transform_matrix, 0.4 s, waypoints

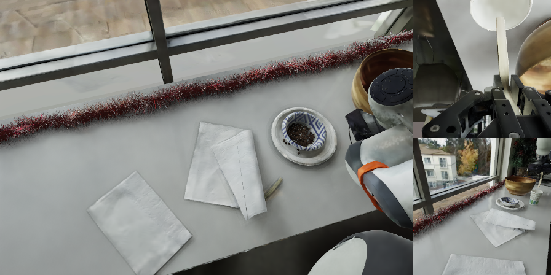R 424 -444 229, 8 -65 -75, 99 13 0, 17. Camera 144 92 826, 45 -2 -89, -5 -100 1
matrix: -0.094 0.992 0.083 0.424 0.746 0.125 -0.654 -0.444 -0.660 0.001 -0.752 0.229; gripper: 0.017

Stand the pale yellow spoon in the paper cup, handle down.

matrix: -0.108 0.990 0.086 0.427 0.750 0.138 -0.646 -0.442 -0.652 -0.005 -0.758 0.152; gripper: 0.000
